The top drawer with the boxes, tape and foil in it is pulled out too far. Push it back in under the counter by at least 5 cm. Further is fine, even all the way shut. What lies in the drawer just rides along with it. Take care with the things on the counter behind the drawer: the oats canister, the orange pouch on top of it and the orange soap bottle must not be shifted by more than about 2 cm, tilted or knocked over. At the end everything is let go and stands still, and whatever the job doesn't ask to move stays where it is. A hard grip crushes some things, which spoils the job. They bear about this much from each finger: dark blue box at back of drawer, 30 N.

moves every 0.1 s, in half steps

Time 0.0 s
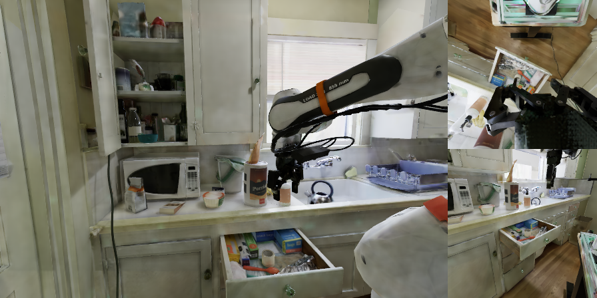C507 R553565396504600506415507447088e605486286

R504530495500504500500
R509558492498506501500
R511570491498508501500
R515584490498512501500
R516590492498516501500
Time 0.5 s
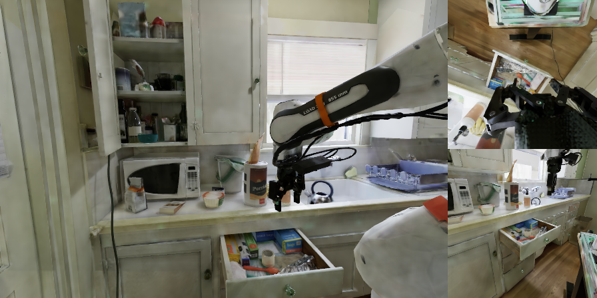C507 R555575394505600504414506449088e605486286

R516596492497518502500
R514576496499516503500
R514576496498518504500
R512578497498520504500
R513588494497522502500
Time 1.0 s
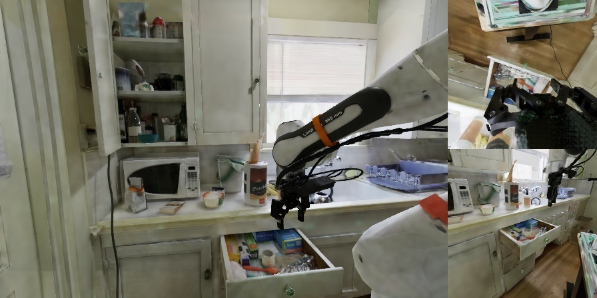C507 R557590392504600502410505457088e602484289

R509574496497518502500
R509578496497520502500
R509582496495522503500
R509592496495524503500
R507576496495520503500
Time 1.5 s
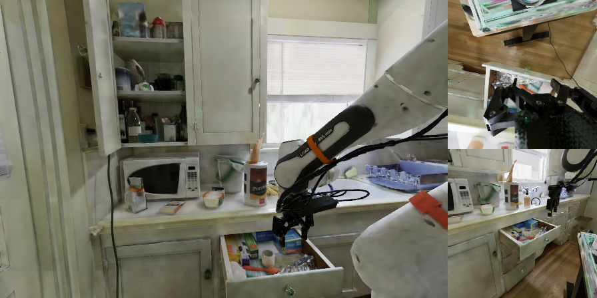C507 R559605390504600500406504466088e598480296

R507580496495520503500
R505584497495520503500
R508594497493522504500
R506578498495520503500
R507582500495520503500
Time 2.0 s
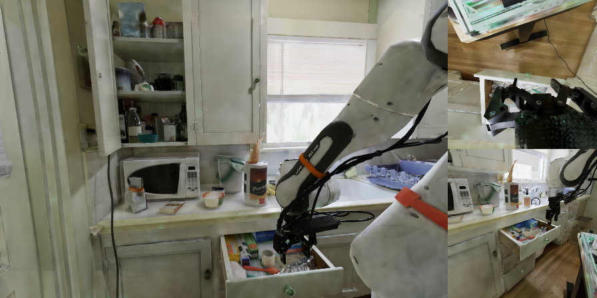C507 R560620389503600497403502475088e591476310

R506586501495520503500
R507596500494520502500
R507578500494516502500
R506584501496514501500
R502588503496514501500
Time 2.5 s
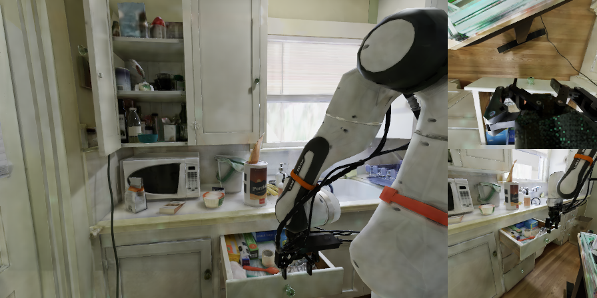C507 R562634388501600494401500484088e583476328

R499578506497510499500
R497580514497506499500
R496582524
R494570542
R491562556
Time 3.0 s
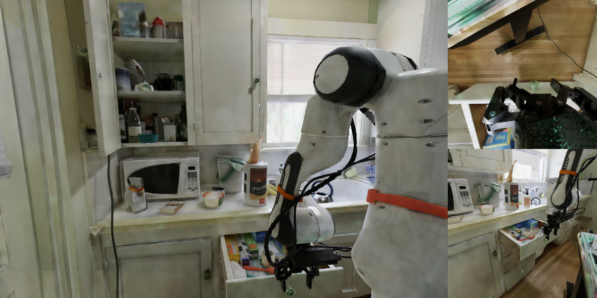C507 R561646389501600493401500489088e574480346

R489542567
R490526576
R491516585
R492508591
R493504600
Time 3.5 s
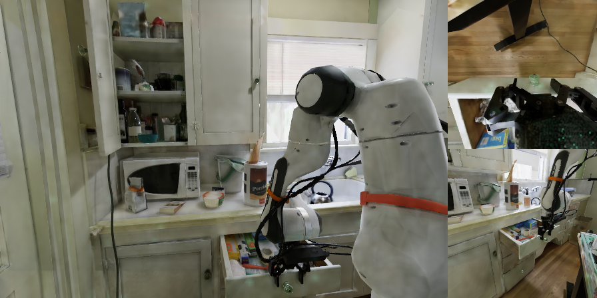C507 R559650398501600493401500488088e569484355

R494502601
R494502594
R499502572
R502502561
R502500551
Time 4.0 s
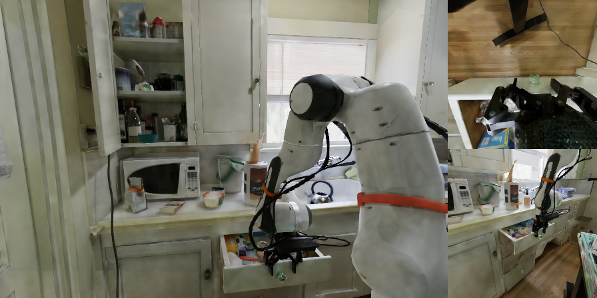C507 R557650411501600494401500489088e568487360

R503500546
R504500543
R504500543
R506500542
R505500540
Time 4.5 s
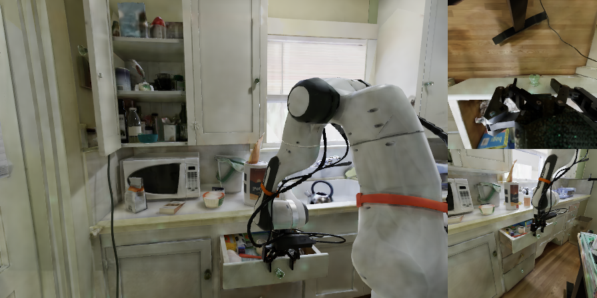C507 R557650416501600494401500489088e567488362

R505500540
R506500534
R507498529
R508498523
R508498519
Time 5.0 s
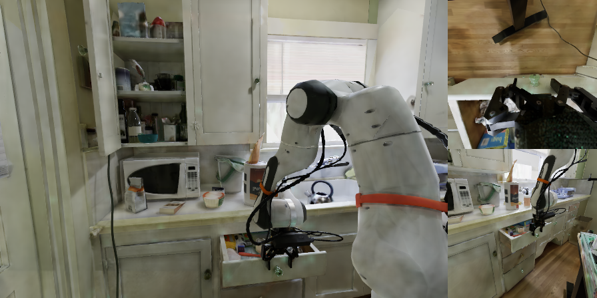C507 R556650418501600494401500489088e567489363

R509498518
R509498518
R508498516
R507498515
R504500509
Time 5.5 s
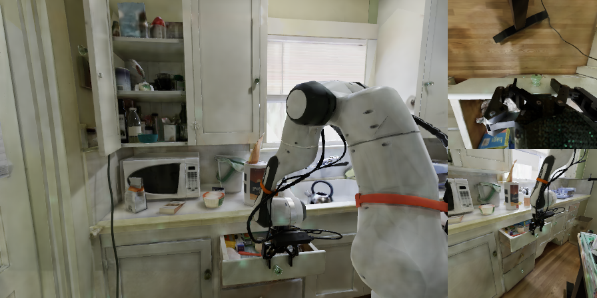C507 R557650420501600493401500488088e567489364

R501500504
hold
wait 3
R502494477
R503488457
R506452439
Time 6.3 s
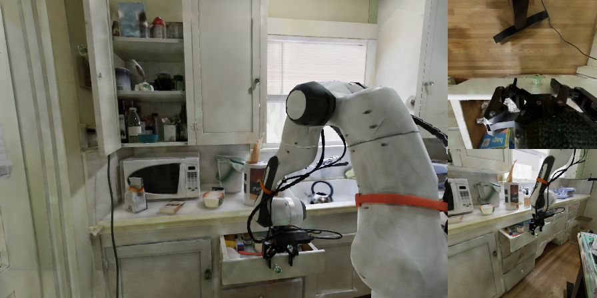C507 R558650420501600493401500487088e568488362

R508414421
R505368420
R498332420
R491362432
R491406442502504506500
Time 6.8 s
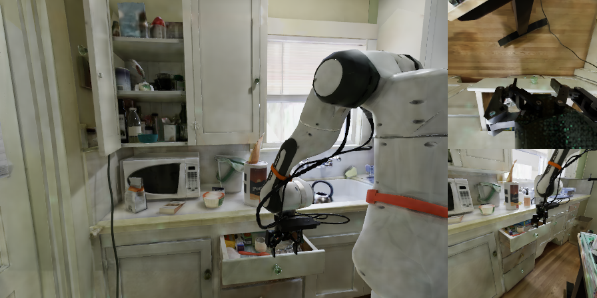C507 R560631414502600493401501486088e577479346

R491454449
R492488455
R492502462
R491504468
R489500476
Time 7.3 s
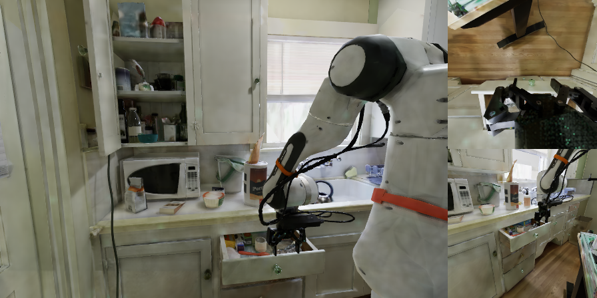C507 R560628409501600492401500487088e580477338

R491494487
R495492496
R500492500
R501496502
hold
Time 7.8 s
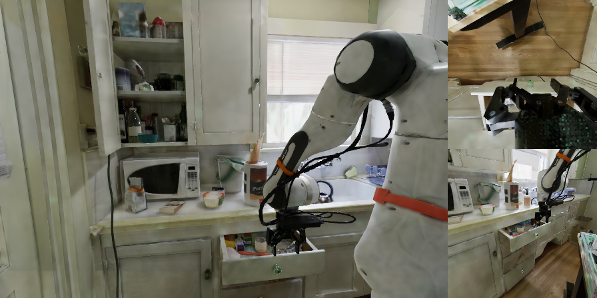C507 R559627408500600493401499488088e581477336

hold
R501504502
R501504502
R501504502
R501504504
R501504504
R501504504
R501504504
R501504504
R501504504
R501502504
R501502504
R501500504
R499500506
R501500504
hold
